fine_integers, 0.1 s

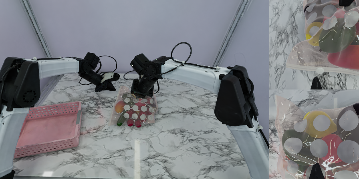R 405 -18 108, 31 29 -91, -6 -94 -32, 0. L 474 113 93, 10 -72 -69, -98 6 -21, 0. Camera -89 2 574, 76 -1 -65, 0 -100 2
40481,-1755,10842,-27897,1608,-4307,0,47351,11274,9268,16611,-19340,9224,0

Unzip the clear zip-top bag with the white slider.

38911,-2940,8591,-28740,1608,-3295,0,47366,11153,6664,17000,-19225,8799,0
